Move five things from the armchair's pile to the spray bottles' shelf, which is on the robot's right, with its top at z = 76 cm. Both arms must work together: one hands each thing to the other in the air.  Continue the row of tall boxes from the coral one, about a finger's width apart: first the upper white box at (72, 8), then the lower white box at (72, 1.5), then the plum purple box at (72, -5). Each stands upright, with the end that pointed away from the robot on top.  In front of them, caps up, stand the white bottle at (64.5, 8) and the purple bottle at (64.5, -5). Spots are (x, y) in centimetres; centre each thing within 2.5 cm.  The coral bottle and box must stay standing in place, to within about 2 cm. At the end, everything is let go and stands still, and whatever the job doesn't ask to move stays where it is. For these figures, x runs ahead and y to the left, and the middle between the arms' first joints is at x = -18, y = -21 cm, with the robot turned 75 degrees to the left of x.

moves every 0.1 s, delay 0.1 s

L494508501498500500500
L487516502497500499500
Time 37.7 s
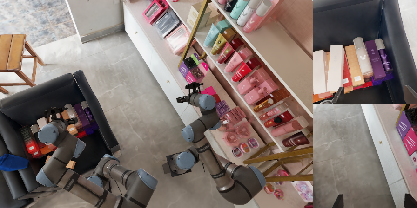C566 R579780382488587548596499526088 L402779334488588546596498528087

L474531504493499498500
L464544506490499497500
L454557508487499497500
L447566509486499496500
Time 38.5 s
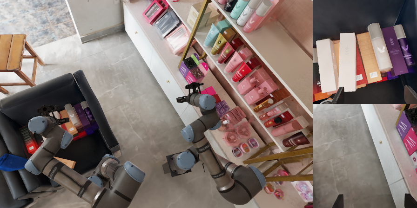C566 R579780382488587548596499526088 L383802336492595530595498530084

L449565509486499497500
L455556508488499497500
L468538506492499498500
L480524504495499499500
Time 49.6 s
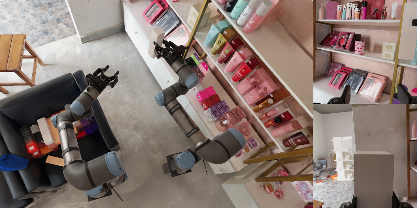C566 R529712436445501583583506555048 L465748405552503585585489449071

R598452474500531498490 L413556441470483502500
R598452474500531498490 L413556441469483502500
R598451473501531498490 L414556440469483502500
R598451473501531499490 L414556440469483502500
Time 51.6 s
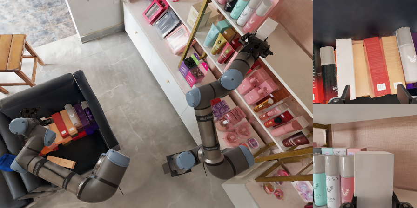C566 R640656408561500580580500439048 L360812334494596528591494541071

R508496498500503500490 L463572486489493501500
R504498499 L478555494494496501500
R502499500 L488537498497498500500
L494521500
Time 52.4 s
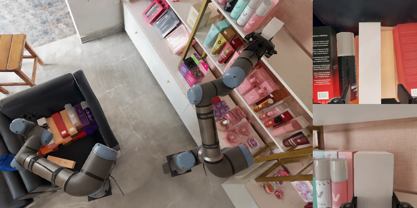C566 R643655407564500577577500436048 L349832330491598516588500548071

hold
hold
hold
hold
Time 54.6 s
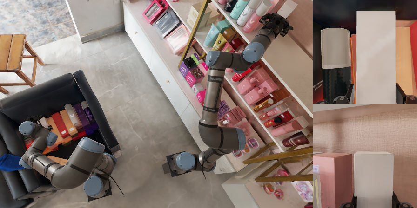C566 R672657441563501577577498437048 L346857333492598515587500548061

R502500501 L501502500500500500460
L501501500500500500460
L501501500500501500460
L500500500500500500460
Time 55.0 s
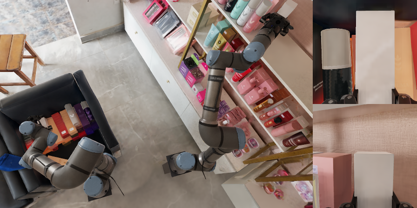C566 R672657442563501577577498437048 L346857333491598515587500549046

hold
L500499500
L501498500
L501497500
L501497500
R500501500 L501497500
R500502500 L501497500
R500503500 L500497500
R500503500 L500498500
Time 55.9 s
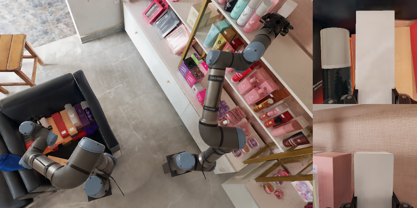C566 R673657442563501577577498437048 L346857333491598515587500549046

R500503499 L500498500
R500503499
R500503499
R500500500
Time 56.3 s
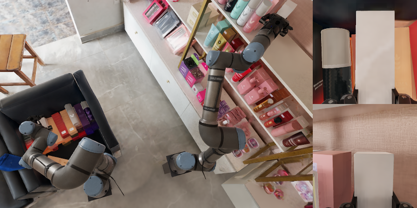C566 R672658442563500577577498437048 L346856333491598515587500549046

hold
R500499500
hold
hold
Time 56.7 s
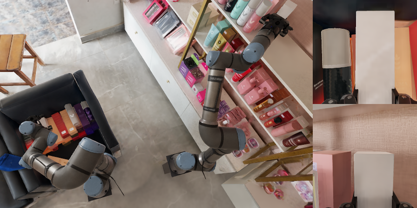C566 R672658442563500577577498437048 L346856333491598515587500549046

R500499501500500500514
R500500501500500500513
R500500501500500500513
R500500501500500500513
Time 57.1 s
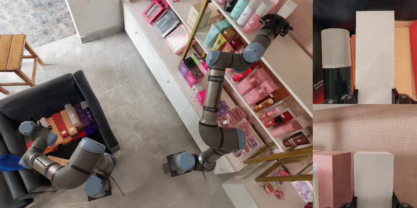C566 R672657442563501577577498437048 L346856333491598515587500548046

R500500500500500500513
hold
hold
hold
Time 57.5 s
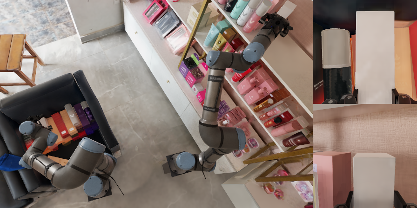C566 R672657442563500577577498437061 L346856333491598515587500548046

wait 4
R492499491 L500487499
R485497482 L501475498
R472496466 L502453497
R462495452 L501433496
R451496437 L503415495
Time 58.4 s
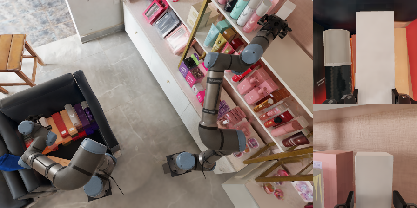C566 R669657438563501577577498437061 L347852333491598515587500549046

R443498425 L505402494
R432504424501497500500 L518398502505503500490
R425510425501494500500 L529398510508505500490
R415522444501486500500 L548409524515508499490
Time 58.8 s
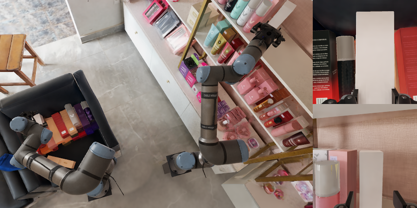C566 R655657422563501578578498437061 L348831332492598516588500548046

R409532462500480500500 L562421536519511498490
R404540480500474501500 L574432546523513498490
R401546492500470501500 L581440552525515497490
R398549500500467501500 L585445556527515497490
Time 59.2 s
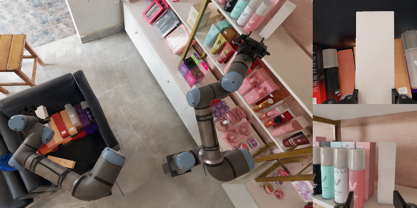C566 R634663412551500586586498449061 L361811340495595531591492540046

R397550503500466501500 L587449557527516497490
R396551505500466501500 L588450558528516497490
R395551506500466501500 L588450558528516497490
R395551506501465501500 L588449558528516497490
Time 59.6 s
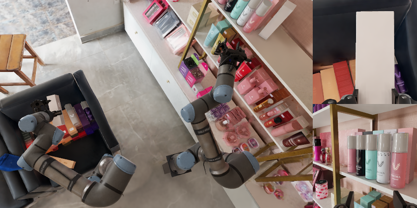C566 R612674412529501596596498471061 L379800352501587549595484528046

R395552506501465501500 L589449557528516497490
R395552505501465501516 L589449557528516497490
R395551505500465500516 L589449556528516497490
R395551505500465500516 L590450556528516497490
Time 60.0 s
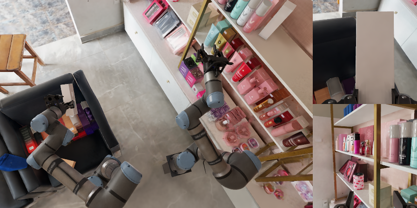C566 R584688414496501600600499504061 L402787369512571569597477508046

R395551505500466500516 L590450556528516497490
R395552505500466500510 L590450556528516497490
R395552505500466501500 L590450556528516497490
R396552505500465501500 L590450555528516497490
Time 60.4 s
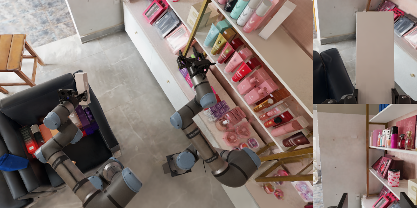C566 R559700415468501595595499532077 L422775383522553582596475490046

R396552504500465501500 L591450555528517497490
R398551504500466501500 L591451554528517497490
R400551504500466500500 L591450554528517497490
R411545504500470500500 L591450554528517497490
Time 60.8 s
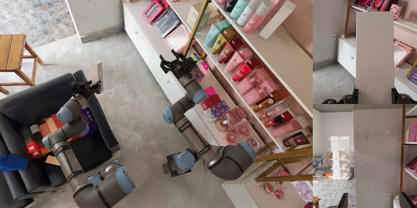C566 R533713416442500582582500558077 L443763397535533588593478471046

R423540503500474500500 L591450554528516497490
R446528502500482500500 L590450554528516496490
R466516501500488501500 L590450554528516496490
R482508501500494501500 L589451553527516496490
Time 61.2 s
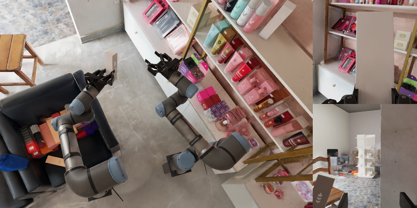C566 R514723417426501567567500574077 L464751411547512587588485455046

R491503501500497501500 L587452552527516497490
R496501501 L578458546524514497490
L568464540521512498490
L548475528515509498490
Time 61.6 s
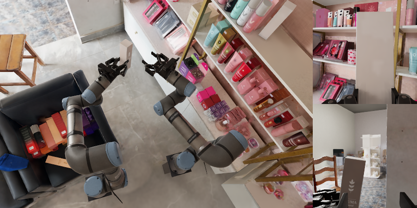C566 R511724417423500564564500577077 L482741423557494582582493443046

L531484517510505499490
L517491509505503499490
L508495504
L504497502
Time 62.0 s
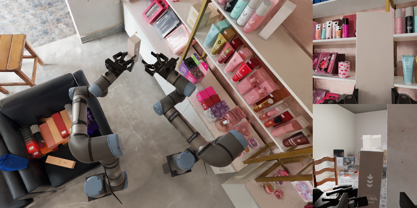C566 R510724417423500564564501577077 L493735429562484576577499437046

L502498501
hold
hold
hold
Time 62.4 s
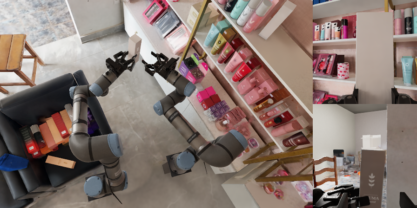C566 R511724417423500564564501577077 L494735430563483576577500436046

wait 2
R491500507
R482501516498500502500
R467501529496500503494
R455502539494500505494
R452502541495500504494
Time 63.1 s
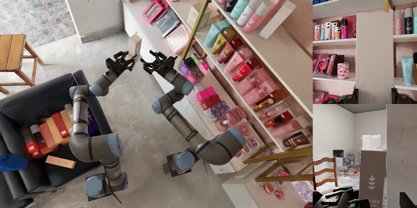C566 R507724420423500564564502577077 L494735430563483576577499436046

R452503540496499503490
R464502530497499502460
R476502520498499501460
R486502511499500501460
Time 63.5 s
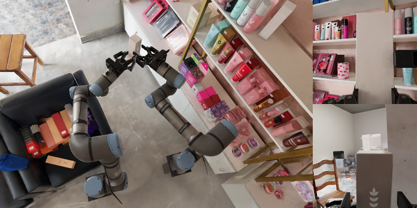C566 R497724428423500564564507577071 L494735430563483576577499436046

R492502506499500501460
R496502503500500500460
R497501501500500500460
R497501501500500500460
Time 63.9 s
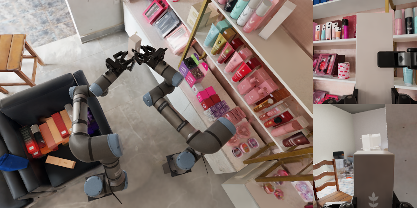C566 R495725431423500564564508577048 L494735430562483576577499437046

R497501501500500500460
R497501501
R498501500
R498501500
R498501500
R498501500 L502499499500501500526
R498501500 L502499499500501500526
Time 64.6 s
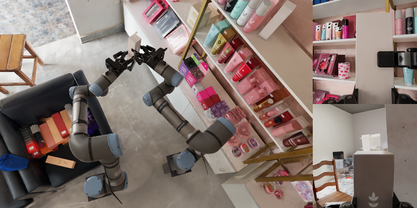C566 R494725431423500564564508577048 L494735430562483576577499437046

L502499499500501500526
R498500500 L502498499500501500526
R506500509 L494501490500500500526
R515500518 L485504481500500500509
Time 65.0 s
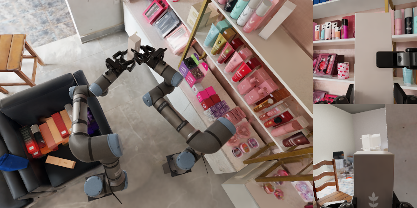C566 R494725431423500564564508577048 L494734430563483576577499436062

R536494523500504500490 L468512464498498500500
R554489526500508500490 L453519450495497501500
R571478513500514499490 L442530446487493501500
R583469499500520499490 L436538446480489502500
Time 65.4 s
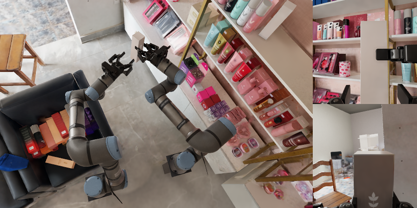C566 R501724436425500566566508575048 L488736422562484577578499437071

R590461485500524499490 L435545451473486502500
R594458477500526498490 L435550455469484502500
R595457472500528498490 L436553458467483502500
R596456469500528498490 L436554459465482502500
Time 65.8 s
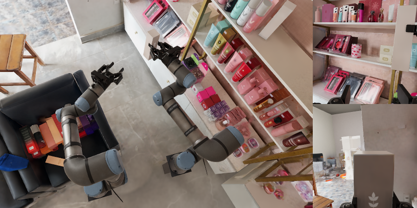C566 R522715435438501578578507562048 L472745410553501585584488447071

R596456468500528498490 L436555459465482503500
R596455467500528498490 L436555459464482503500
R596455467501529498490 L436556459464482503500
R596455467501529498490 L437556458464482503500
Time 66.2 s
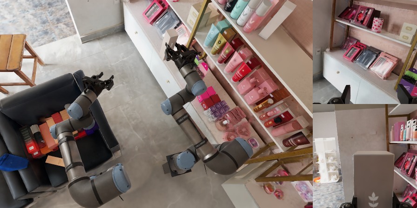C566 R545704428458502591591505542048 L456757401540527588591477466071

R596455467501529499490 L437555458465482502494
R597454466501529499490 L437554457465482502494
R597454466500528499490 L437553457465482503494
R597453466500528499490 L436551457465482503490
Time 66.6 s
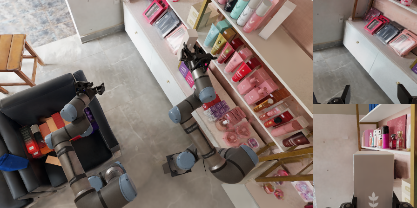C566 R565695421478502598598504522048 L443769393528550582595472485071

R597453466500528498490 L436551457464482503500
R596453465500529498490 L436550457464482503500
R596454465500529498490 L436550457464482503500
R596454465500529498490 L436550457464482503500
